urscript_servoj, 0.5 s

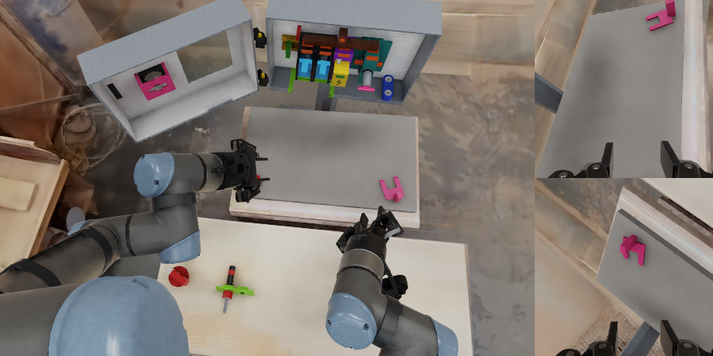R joints -23 -106 -140 -22 38 216, 467 -113 968, 73 -29 -62, -22 76 -61, 40. L joints -79 -116 -126 -10 51 93, 575 133 944, 35 -57 -74, -93 -13 -34, 44. Camera 247 80 1769, 35 5 -94, 5 -100 -3
servoj([-0.4085, -1.8440, -2.4373, -0.3916, 0.6682, 3.7672]) # right
rq_move(139) # right
servoj([-1.3845, -2.0218, -2.2018, -0.1745, 0.8978, 1.6285]) # left
rq_move(127) # left

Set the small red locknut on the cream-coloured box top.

servoj([-0.4194, -1.8016, -2.5018, -0.4591, 1.2455, 4.3836]) # right
rq_move(140) # right
servoj([-1.2026, -2.3432, -2.3134, 0.3219, 0.8115, 1.0480]) # left
rq_move(126) # left
